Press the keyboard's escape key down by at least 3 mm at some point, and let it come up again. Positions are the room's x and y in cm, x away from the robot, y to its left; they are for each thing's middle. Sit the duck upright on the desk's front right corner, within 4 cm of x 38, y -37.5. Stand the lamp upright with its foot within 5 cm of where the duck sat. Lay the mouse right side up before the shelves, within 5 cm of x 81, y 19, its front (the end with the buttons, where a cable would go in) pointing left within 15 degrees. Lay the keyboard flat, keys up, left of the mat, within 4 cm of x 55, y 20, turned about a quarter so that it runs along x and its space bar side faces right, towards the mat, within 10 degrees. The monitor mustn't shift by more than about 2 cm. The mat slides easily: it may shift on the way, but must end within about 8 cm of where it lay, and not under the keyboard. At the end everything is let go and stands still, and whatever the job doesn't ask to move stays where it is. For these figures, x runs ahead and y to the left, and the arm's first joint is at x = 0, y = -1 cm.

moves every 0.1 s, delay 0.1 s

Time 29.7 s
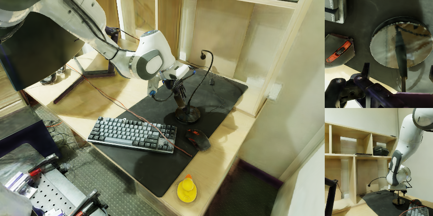C540 R528637416544590495503504600088e417518366

R508510508504499500500
R508510507504499500500
R508510507504499500500
R507509507504499500500
R506506507504498499500
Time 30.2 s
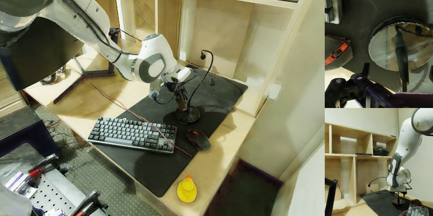C540 R530640416544590495503504600088e418521367

R505504507504498499500
R503502507504498500500
R503502507504499500500
R503501507504499500500
R503501505503498500500
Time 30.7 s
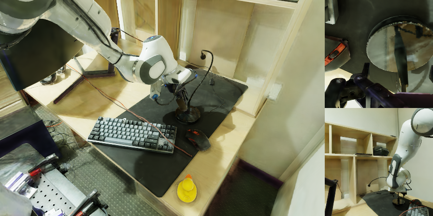C540 R531641417544590497503502600088e419522367

R502501502
hold
hold
hold
R498499501
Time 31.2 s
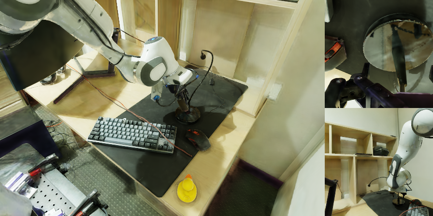C540 R532641418544590499502500600088e421522367

R498499500
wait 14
R499500498
R499500498499501500460
R500500499499501500460
R500499499500501500460
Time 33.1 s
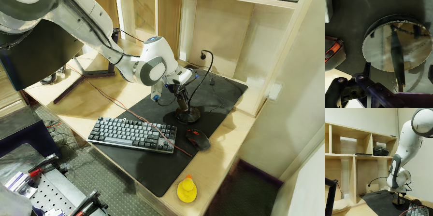C540 R531641418544590499501500600080e421522366

R500500499500501500460
R500500499500501500460
R500500499500500500460
R500500500500500500460
R500500500500500500462
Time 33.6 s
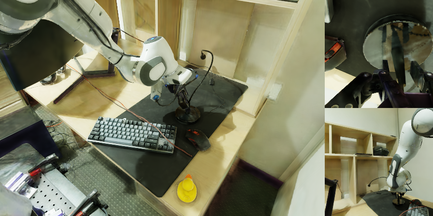C540 R531641418544590499502500600033e420522367

R500500500500500500472
R500500500500500500481
R500500500500500500484
R500500500500500500484
R500500500500500500484
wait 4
R500488500
R500476500
R501463499
